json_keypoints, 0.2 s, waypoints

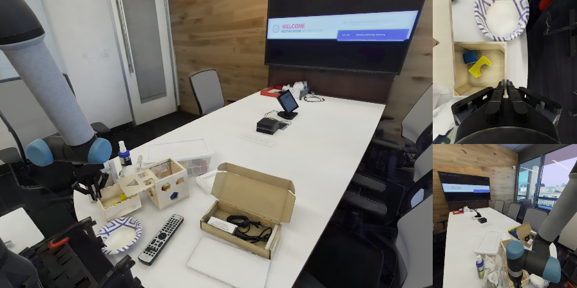R 318 306 87, -3 -10 -99, -98 19 1, 5. Camera 84 -487 650, 69 56 -46, 62 -78 -2
{"arm": {"points": [321.8, 317.9, 206.1, 330.9, 303.7, 86.6, 306.1, 308.5, 86.8]}}

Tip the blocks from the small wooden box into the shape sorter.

{"arm": {"points": [308.4, 317.0, 215.4, 313.1, 305.7, 95.6, 293.5, 309.5, 96.1]}}
